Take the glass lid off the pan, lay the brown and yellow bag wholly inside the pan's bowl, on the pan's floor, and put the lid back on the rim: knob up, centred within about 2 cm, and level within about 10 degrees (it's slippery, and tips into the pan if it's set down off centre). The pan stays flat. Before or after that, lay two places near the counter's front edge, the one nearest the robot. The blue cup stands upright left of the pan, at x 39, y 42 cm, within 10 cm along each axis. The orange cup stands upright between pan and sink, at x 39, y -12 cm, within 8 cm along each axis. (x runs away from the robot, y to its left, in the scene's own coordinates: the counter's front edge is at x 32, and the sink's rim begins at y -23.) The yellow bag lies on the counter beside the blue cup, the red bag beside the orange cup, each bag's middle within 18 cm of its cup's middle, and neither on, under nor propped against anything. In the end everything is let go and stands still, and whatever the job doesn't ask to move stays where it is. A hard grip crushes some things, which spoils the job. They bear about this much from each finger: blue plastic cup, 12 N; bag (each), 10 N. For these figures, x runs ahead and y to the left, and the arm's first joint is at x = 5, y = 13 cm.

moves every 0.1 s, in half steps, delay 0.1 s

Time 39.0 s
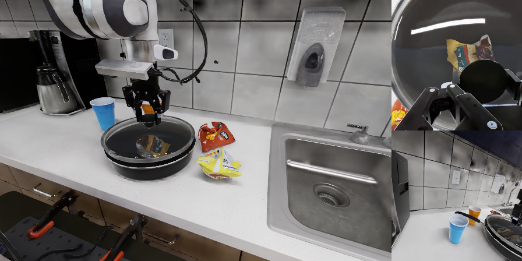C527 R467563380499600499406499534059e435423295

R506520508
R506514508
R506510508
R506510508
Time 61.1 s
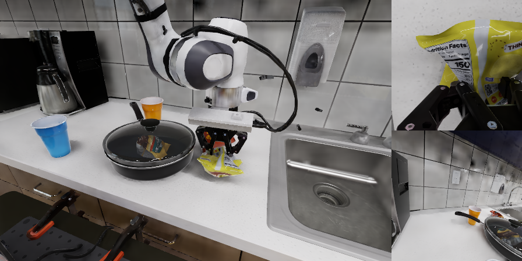C527 R519583363501600500404501527040e456434311

R491370495
R490390493
R487416493
R486448492
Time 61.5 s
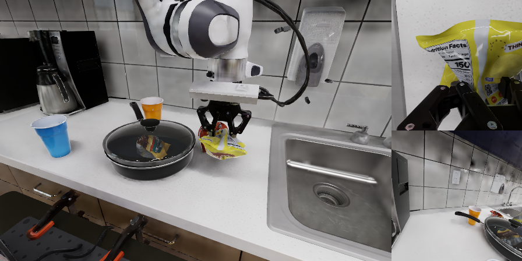C527 R520568364501600500404501527040e451429303

R487470490
R487484490
R488486489
R490486490
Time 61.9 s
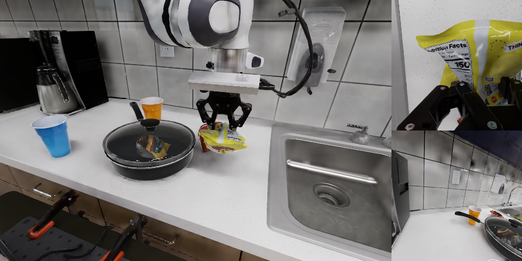C527 R519565364501600500404501527040e449428301

R491484492
R493484493
R494486494
R494490497
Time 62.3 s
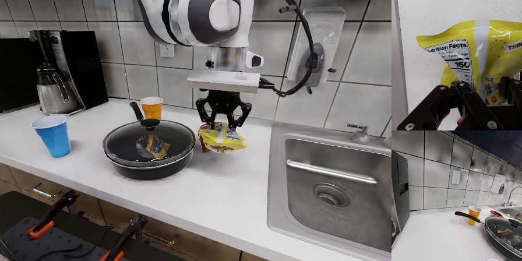C527 R519564363500600500404500528040e449427300

R496496499
hold
hold
R501504501
